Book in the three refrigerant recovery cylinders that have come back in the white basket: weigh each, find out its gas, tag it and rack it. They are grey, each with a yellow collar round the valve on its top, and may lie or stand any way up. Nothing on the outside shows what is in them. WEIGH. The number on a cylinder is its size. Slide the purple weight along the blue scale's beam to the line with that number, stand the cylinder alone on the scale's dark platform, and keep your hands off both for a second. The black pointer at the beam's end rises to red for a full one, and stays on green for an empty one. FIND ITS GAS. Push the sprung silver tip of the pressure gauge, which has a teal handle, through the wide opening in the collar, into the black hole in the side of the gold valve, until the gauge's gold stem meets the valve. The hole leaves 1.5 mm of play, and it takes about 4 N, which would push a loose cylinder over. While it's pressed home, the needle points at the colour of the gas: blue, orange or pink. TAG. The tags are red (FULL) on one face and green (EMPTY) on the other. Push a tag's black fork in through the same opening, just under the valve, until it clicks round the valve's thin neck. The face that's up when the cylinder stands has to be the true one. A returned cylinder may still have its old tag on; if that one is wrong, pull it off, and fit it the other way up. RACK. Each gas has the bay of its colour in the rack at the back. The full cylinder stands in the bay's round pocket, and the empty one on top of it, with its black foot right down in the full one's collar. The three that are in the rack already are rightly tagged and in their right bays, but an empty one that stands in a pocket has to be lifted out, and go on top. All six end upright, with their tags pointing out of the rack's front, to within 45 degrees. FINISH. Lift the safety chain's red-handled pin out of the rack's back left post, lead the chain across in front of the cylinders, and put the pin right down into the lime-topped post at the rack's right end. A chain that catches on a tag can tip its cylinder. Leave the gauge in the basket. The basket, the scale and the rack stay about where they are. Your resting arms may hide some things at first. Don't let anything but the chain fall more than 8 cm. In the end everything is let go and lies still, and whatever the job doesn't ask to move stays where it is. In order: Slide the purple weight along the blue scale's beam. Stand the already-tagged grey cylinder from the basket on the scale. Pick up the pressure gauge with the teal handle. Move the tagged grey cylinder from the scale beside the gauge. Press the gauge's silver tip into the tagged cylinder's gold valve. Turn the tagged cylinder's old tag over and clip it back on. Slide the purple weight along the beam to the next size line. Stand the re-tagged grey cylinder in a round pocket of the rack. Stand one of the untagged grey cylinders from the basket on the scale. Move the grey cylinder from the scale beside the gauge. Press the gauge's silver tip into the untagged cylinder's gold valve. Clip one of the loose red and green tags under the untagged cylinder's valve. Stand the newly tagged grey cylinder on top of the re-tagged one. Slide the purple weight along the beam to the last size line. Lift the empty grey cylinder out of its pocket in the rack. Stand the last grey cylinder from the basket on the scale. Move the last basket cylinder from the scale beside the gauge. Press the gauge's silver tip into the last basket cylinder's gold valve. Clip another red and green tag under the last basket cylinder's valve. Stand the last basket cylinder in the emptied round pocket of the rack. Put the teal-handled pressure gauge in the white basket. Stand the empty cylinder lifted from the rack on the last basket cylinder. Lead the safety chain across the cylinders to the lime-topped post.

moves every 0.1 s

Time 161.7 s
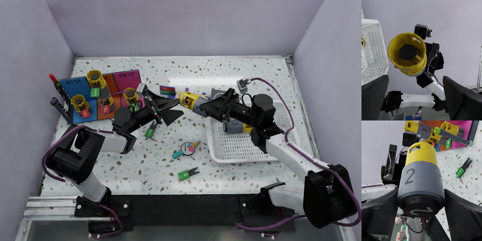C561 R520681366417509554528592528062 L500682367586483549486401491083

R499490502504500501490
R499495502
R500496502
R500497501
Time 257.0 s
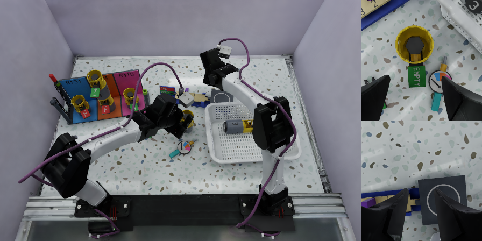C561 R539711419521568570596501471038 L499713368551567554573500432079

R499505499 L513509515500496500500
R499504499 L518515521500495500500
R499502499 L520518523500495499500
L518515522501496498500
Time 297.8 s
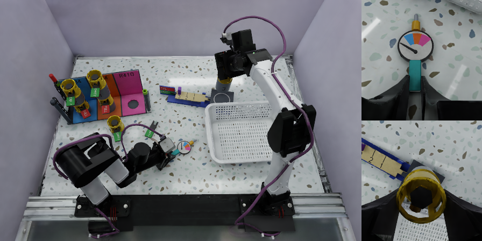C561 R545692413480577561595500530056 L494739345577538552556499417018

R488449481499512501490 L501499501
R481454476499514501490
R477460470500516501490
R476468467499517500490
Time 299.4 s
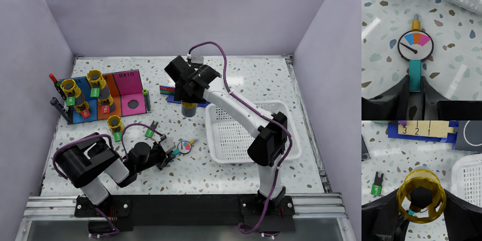C561 R508694383506580559599502488056 L494739345577538552556500417018

R492530485505519497490
R495528489506518497490
R500523491506517497490
R503517494506515496490
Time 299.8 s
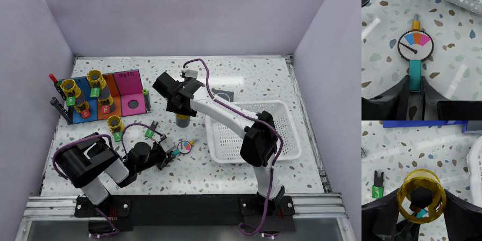C561 R503705378512581557597502476056 L494739345577538552556500417018

R506511497507514496490
R509508499507512496490
R512505499506510495490
R513503499506509495490
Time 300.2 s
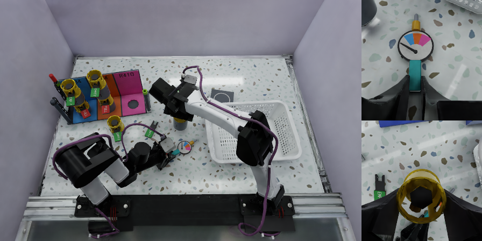C561 R501710377516581556595503469056 L494739345577538551556499417018

R513503499506508494490
R513503498505507494490
R513504497505507493490
R513503497505506493490
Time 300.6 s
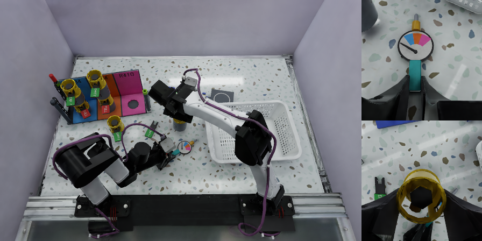C561 R501713378517581556594504465056 L494739345577538551556499417018

R513500497505505493490
R514497498505505493490
R514494498505504493490
R515494499505504493490
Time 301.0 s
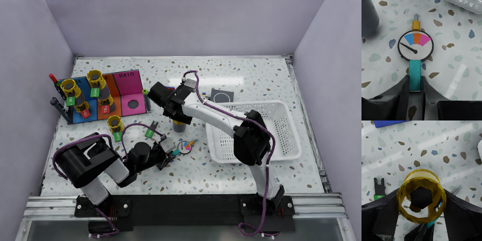C561 R500714377518581556593504464056 L494739345577538551556499417018

R515493499505503493490
R515493499505503493490
R514493499504503493490
R513492499504502494490
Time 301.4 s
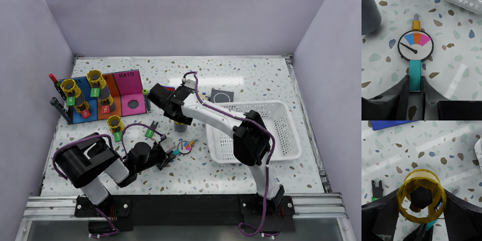C561 R502714377521579557592502462056 L494739345577538551556499417018

R511492499503502495490
R508493500502501497490
R505494500
R502494500
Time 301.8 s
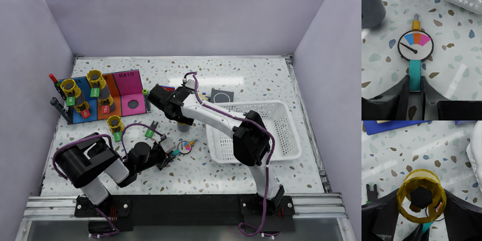C561 R504714377526577558592499461056 L494739345577538551556499417018

R501495500
R500495500
R500495500
R500495500
R500496500
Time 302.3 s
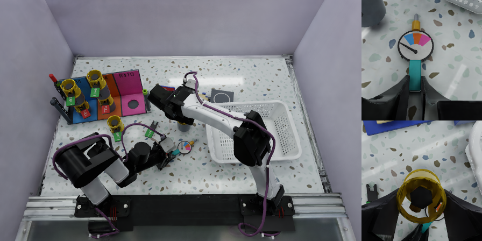C561 R504713377525577559592500461056 L494739345577538551556499417018

R500497500
hold
R499502500
R499503500
R499503500
R500503500
R499503500
R499503500
R499502500
hold
R500507501
R502513502
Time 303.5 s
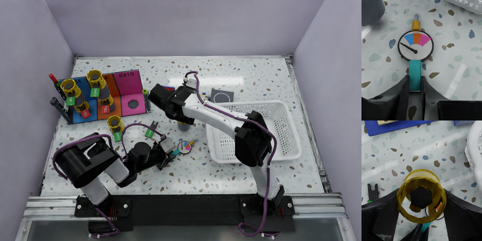C561 R504713377525577559592500461056 L494739345577538551556499417018

R502517502499501500490
R500516502
R497510504
R496509505
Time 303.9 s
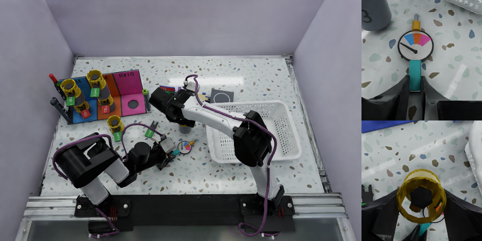C561 R505716376526577558592499461056 L494739345577538551556499417018

R497507504
R498506504
R499505503
R499505503
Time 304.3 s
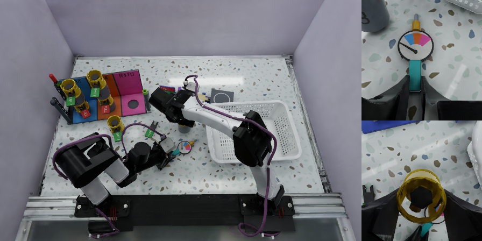C561 R505717377525577559592500461056 L494739345577538551556499417018

R500505502499500501522
R500505502499500501522
R500505501499500500520
R501506498
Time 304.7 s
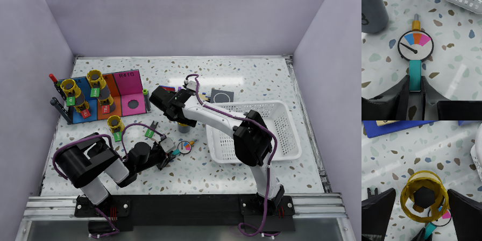C561 R504716378524576560592503460076 L494739345577538551556499417018

R502506495497499498500
R502506495497499498500
R502506495497499498500
R502489495497499499506
R502473495497500499506
R500468496493503504507
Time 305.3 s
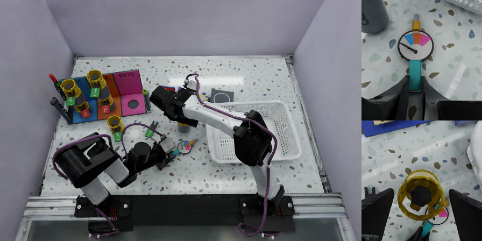C561 R505714378525577559592501460082 L494739345577538551556499417018

R498468498489507510500
R499484496484510513500
R503501493479512513500
R501511489476512513500
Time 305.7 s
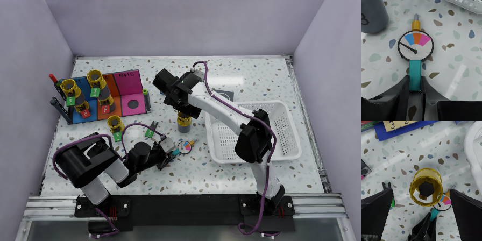C561 R505705380519584550588508453084 L494739345577538551556499417018

R497512487476512514500
R494507487477513516500
R494504488477513517500
R494503489477514518500
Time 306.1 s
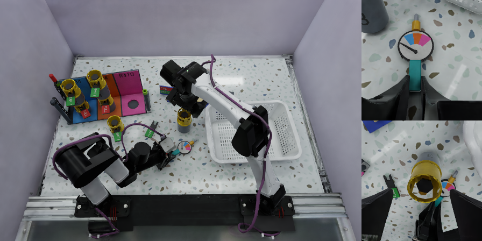C561 R505706379512594532581510442084 L494739345577538551556499417018

R493503489477514518500
R492503489477514517500
R491502488478513517500
R491502489483510513500
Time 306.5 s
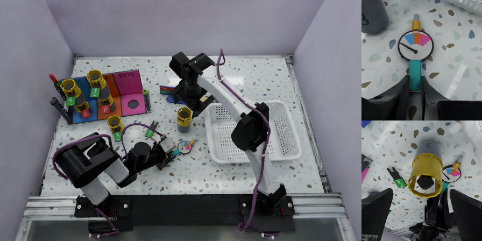C561 R506706379502599516573510432084 L494739345577538551556499417018

R492502489488506509500
R491501491492504506500
R492502492494502504500
R493502494495502503500
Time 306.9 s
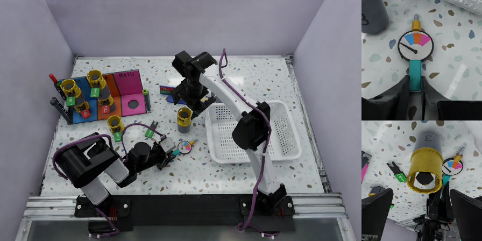C561 R505706378496599509569509429084 L494739345577538551556499417018

R494502494495502502500
R496502496496502501500
R497502498497501501500
R498501499
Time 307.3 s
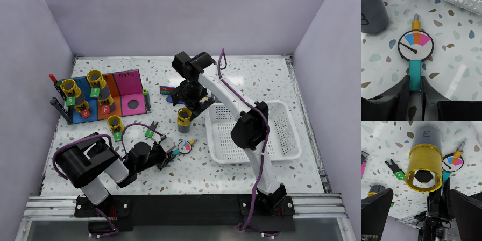C561 R504707376495600505568507427084 L494739345577538551556499417018

hold
R499498501
R500498501
hold
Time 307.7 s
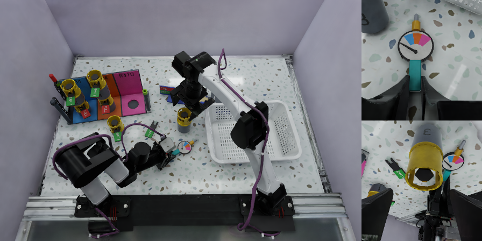C561 R504706376494600505568508427084 L494739345577538551556499417018

hold
hold
R502513501499501499500 L500492496
R504525501498503498500 L500484491
R504533501496503497500 L497478487500499500490
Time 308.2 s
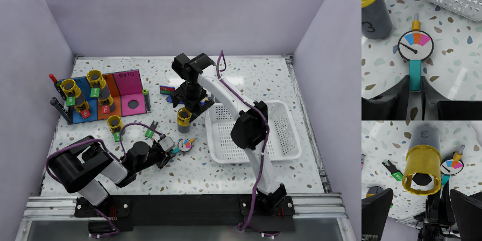C561 R504711375497600502568504427084 L494733346578533553556501417018

R503533503497503497500 L492480483498498502490
R500521507500502499494 L486492478494498505490
R500520507499502499494 L480503476491497508490
R501518505499501498488 L475509477490496509490
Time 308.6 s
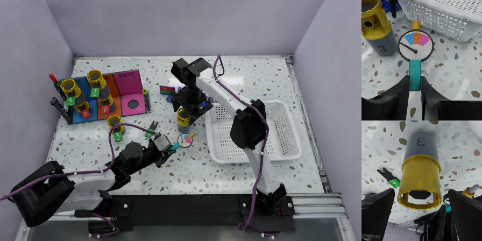C561 R504716376498600500567502426078 L493719343579524556557503418018

R502514504499501499492 L472513479489496510490
R502509504500501499487 L469514482489496510490
R502506504500501500492 L467515485488496510490
R503506503500501499472 L462513492489495510490
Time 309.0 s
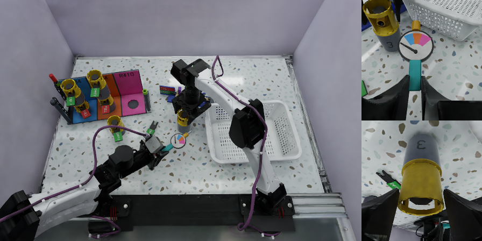C561 R504717376498600500567501426062 L486713340577524560561503421018

R503506503500501499476 L461510497489495510490
R503506502500501499483 L472511496489498509490
R503506502500501499487 L483508500490501507490
R503506502500501499487 L492507504492503506490
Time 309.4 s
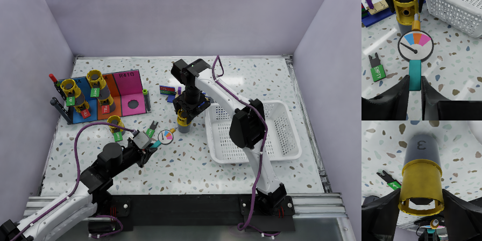C561 R504717376498600500567501426056 L476712342570527565568502426018

R503506501500501499487 L494507508493503505490
R503506500 L496502509495503504490
R503506500 L500497507497504502490
R503506501 L504495506499505501490
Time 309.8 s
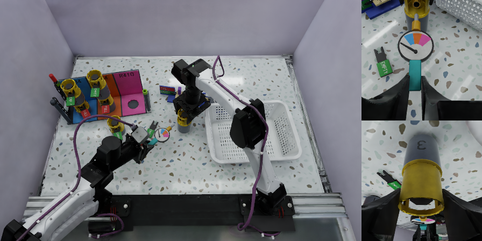C561 R504717376498600500566501425056 L473714346568533565569501428018

R503506501 L507496505499505500490
R503506501 L509497506499504500490
R503506501 L510495508500504499490
R503506501 L510492510501503499490
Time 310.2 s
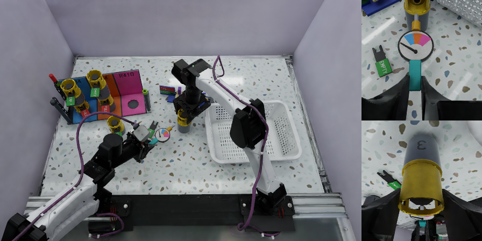C561 R504717376497600500566501425056 L473716347568536564569500427018

R503506501 L509490509502503498490
R503506500 L508489507502503498490
R503506500 L507488505503503498490
R503506501 L506490503502503499490
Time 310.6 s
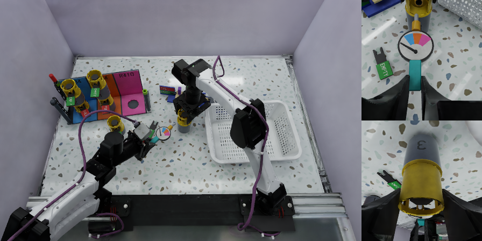C561 R504717376497600500566502425056 L474716348568536564569500427018

R503506501 L506492502501503499490
R503506501 L506493502500503500490
R502506501 L505494501
R502506501 L504496500
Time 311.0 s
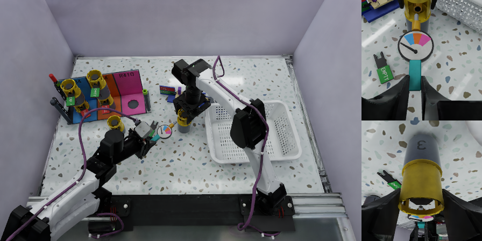C561 R504717376497600500566502425056 L475714349569535563567500426018

R503506501 L502500498
R503506501 L500503498
R503506501 L499503498
R503506501 L499503499
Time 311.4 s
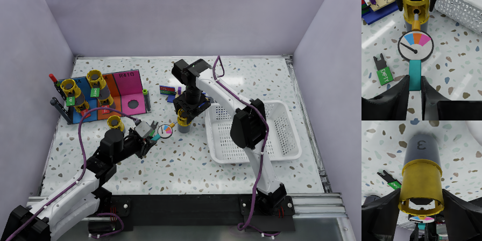C561 R504717376497600500566502425056 L475713349570534563567500426018

R503506501 L500503498
R502506501 L499503499
R503506501 L499503499
R503506501 L499502500
R503506501
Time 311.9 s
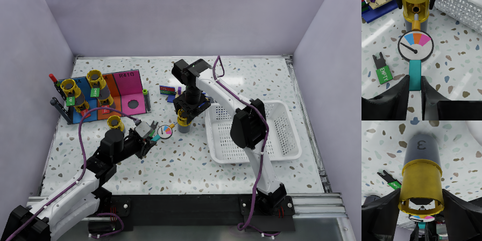C561 R504717376497600500566502425056 L475714349570535562567500426018

R503506501
R503506501
R503506501
R503506501 L502499502
R503506501 L504498504499501500490
R503506501 L506497505
R503506501 L508495506499501500490
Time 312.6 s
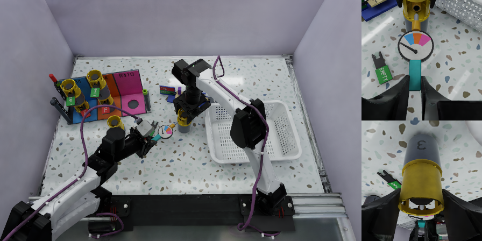C561 R504717376497600500566502425056 L476714350569538562567499426018

R503506501 L508494506499501500490
R503506501 L509494506
R503506501 L507495504
R503506501 L505497501
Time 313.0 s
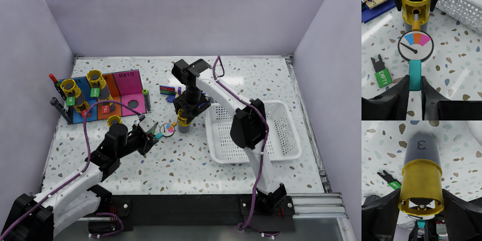C561 R504717376497600500566502425056 L477714352570539560566498425018

R503506501 L503496501
R503506501 L503495501
R503506501 L502495501
R503506501 L502496501
R503506501 L502496501
R503506501 L502496501
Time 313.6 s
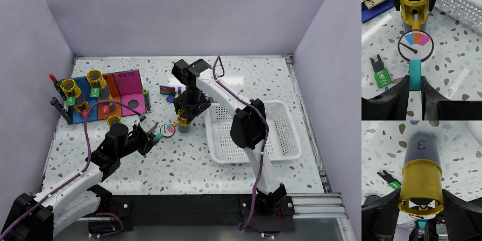C561 R504717376497600500566502425056 L478714351570539560566498425018

R503506501 L501496502
R503506501 L501496502
R503506501 L500497502
R503506501 L500498501
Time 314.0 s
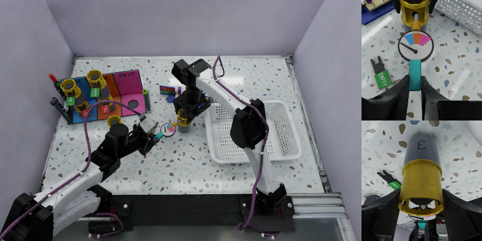C561 R504717376497600500566502425056 L478713352570538560566499425018

R503506501
R503506501
R503506501
R503506501
R503506501 L499501501
R503506501 L498501502499500501490
R503506501 L499501503
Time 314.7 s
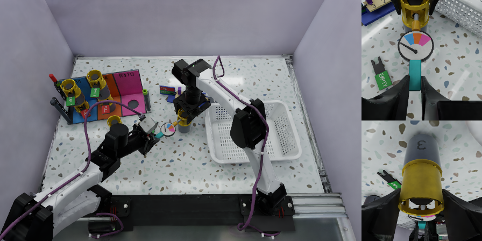C561 R504717376497600500566502425056 L478713352570537561566499425018

R503506501 L500501504
R503506501 L502503503
R502506501 L503503503497501502490
R502506500500499497490 L503504502498501502490
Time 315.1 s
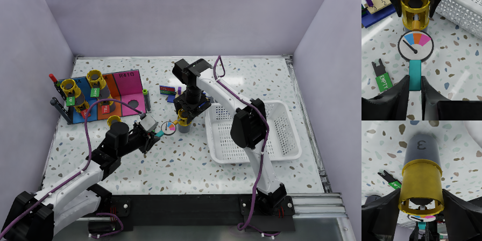C561 R504717376497600499565502424056 L479712353570538561566499425018

R502506500500499497490 L501504502
R502506500500499497490 L500504500
R502506500500499497490 L500504500
R502506500500499497490 L500504500
R502506500500499497490 L500504500
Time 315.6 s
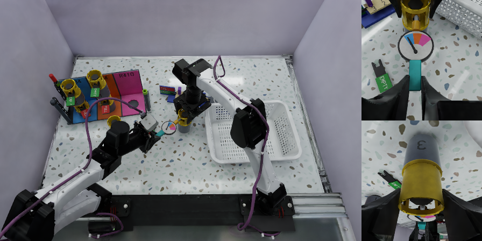C561 R504717376497600499565502424056 L479712353570538560566498425018

R502506501500499497490 L500505500
R501506501500499497490 L499504500
R501506501500499497490 L499504499
R501506501 L499502499
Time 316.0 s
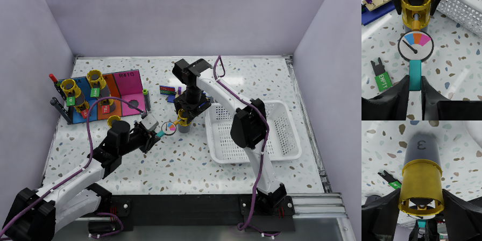C561 R504717376497600499565502424056 L479713353569540560566498425018

R501506501
R501506501
R501506501
R501505501 L501498501
R501505501 L503498502
R501505501 L505497504499501500490
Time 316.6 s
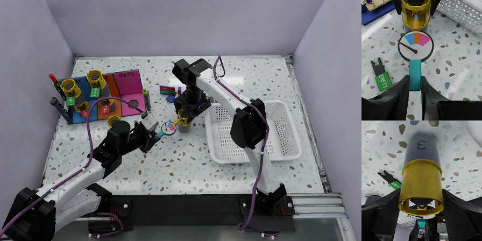C561 R504717376497600499565502424056 L479713353569540560566498425018

R501505501 L506497506
R501505501 L508497508
R501505501 L508498507
R501505501 L508498507
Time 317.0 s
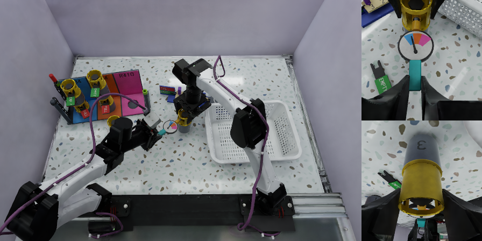C561 R504717376497600499565501424056 L481713355569541559565497424018

R501505501 L509498507
R501506501 L509498508
R501505501 L509498508
R501505501 L507497506
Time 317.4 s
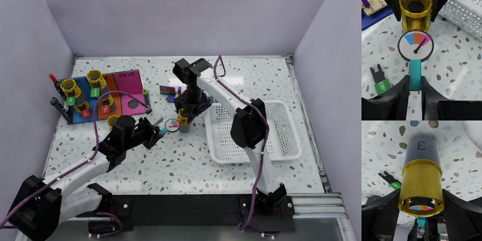C561 R505717377497600499565501424056 L483713357570541559565498424018

R500506500 L505498504
R500506500 L504499503
R499506499 L503499502
R499506499 L503499502
R499506499 L503499502
R499506499 L503499502
